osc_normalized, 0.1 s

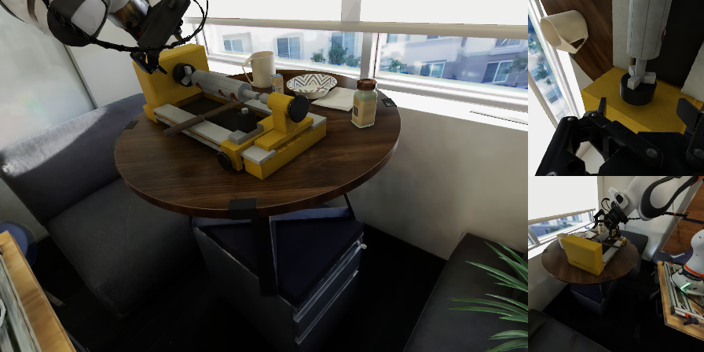R 622 132 178, 58 33 -74, -80 5 -60, 89. Camera 218 -588 370, 54 59 -60, 67 -73 -11

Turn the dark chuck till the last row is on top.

[0.023, 0.015, -0.033, -0.001, -0.012, 0.004, -1.00]
